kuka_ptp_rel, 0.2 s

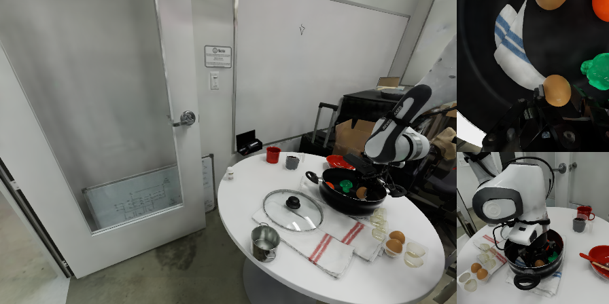R joints -8 55 -7 -116 19 169 89, 505 -179 55, -2 -3 -100, 87 -50 0, 38. Camera 334 707 582, 72 -53 -45, -59 -81 1

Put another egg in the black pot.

PTP_REL {A1 -0.31, A2 0.54, A3 0.30, A4 0.29, A5 -0.05, A6 0.39, A7 -0.08}
GRIP(0.4)
